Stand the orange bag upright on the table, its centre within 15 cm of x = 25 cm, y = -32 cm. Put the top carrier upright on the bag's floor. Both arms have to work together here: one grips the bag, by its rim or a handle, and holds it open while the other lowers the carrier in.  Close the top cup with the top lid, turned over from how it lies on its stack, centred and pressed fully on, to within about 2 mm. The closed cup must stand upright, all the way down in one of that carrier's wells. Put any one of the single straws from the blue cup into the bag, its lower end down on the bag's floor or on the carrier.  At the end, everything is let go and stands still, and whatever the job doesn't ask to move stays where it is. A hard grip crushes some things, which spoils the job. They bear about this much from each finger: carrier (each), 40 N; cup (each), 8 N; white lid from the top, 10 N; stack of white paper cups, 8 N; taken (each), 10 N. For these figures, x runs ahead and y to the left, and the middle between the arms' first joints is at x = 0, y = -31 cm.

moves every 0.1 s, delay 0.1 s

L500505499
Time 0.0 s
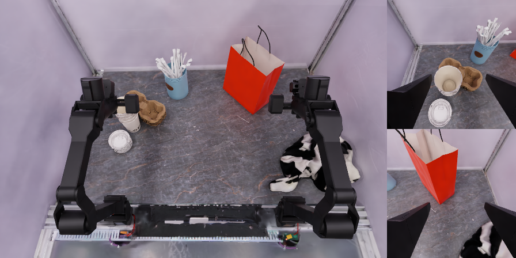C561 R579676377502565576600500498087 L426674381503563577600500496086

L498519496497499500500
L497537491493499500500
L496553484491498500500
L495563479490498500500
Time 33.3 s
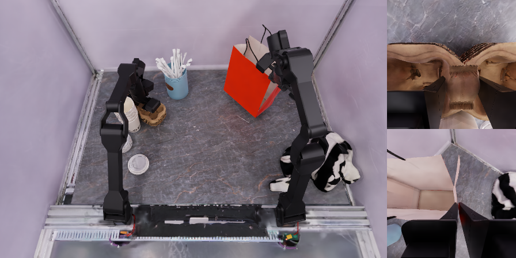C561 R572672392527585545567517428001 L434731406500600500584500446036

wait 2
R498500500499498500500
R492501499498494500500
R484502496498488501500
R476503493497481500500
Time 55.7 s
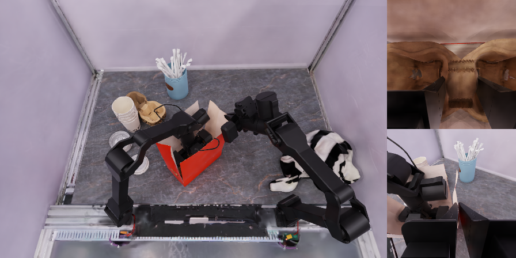C561 R521681363435552555571515569001 L492736346515598484424501435036

L499507498499501500500
L500507499
L499508499
L499508498
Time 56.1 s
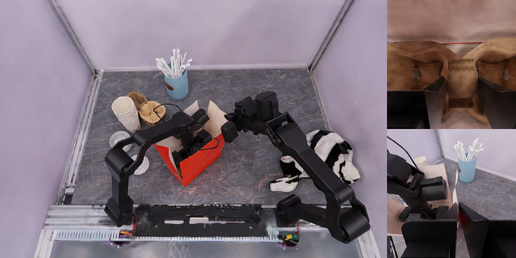C561 R521681363435552555571515569001 L492736346516597484424502435036

L499508499
L499506499
L499504499
L499503499
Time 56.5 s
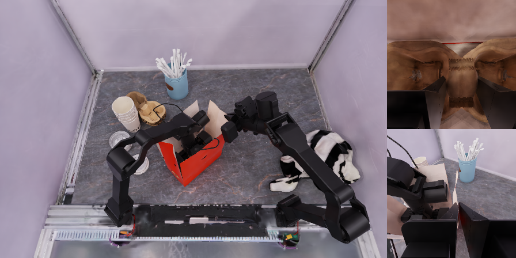C561 R521681363435552555571515569001 L493739345515597483423501436036

L499503499
L499503499
L499502499
L499503499
L499503499
L499502499
L499503499
L499503499
L499503499
L499503499
L499503499499500500514
L499502499499500500512
L499502499500500500506
hold
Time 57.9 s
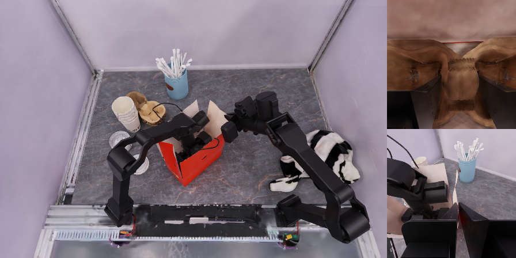C561 R521681363435552555571515569001 L492740345515597483423501436049

hold
hold
hold
L497492503502499501500
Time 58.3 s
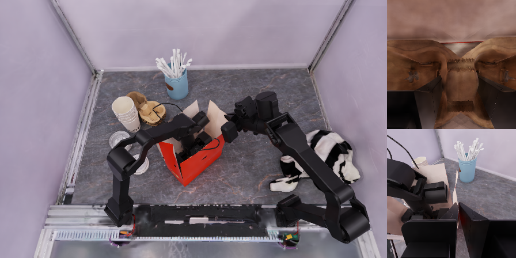C561 R521681363435552555571515569001 L492740345515597483423501436047

L494484507505499502500
L495480510506499502500
L495480510506498501500
L497479511507497500500
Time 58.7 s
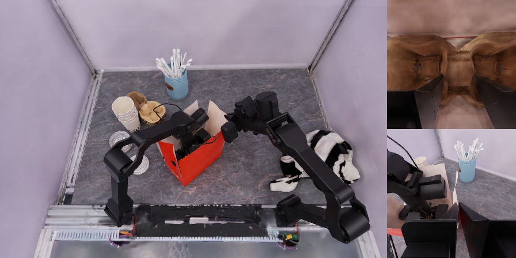C561 R521681363435552555571515569001 L490735347513599488424502435047

L497478511506497500500
L499475510506496499500
L501473509505494497500
L502470508505494496500
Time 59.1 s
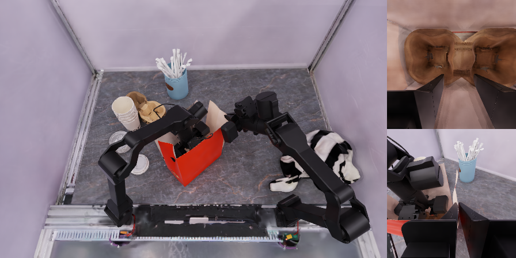C561 R521681363435552555571515569001 L490726352514599497427508432047

L503468507504494496500
L503467506504495496500
L503468504503496495500
L503468503504498495500
